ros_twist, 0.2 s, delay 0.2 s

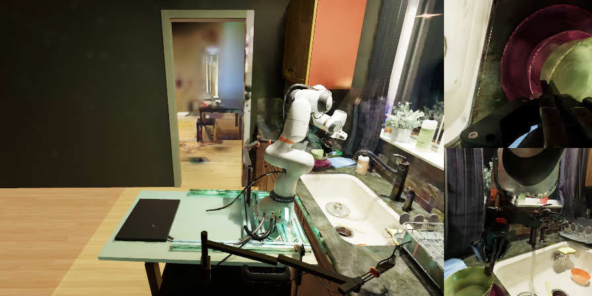R 384 511 101, -9 21 -97, -30 92 23, 3. Camera -285 -1168 781, -4 93 -36, 100 5 0

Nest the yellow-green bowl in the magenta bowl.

twist: {linear: {x: -0.004, y: -0.002, z: -0.002}, angular: {x: 0.00, y: 0.00, z: 0.00}}
gripper: {position: 0.000}
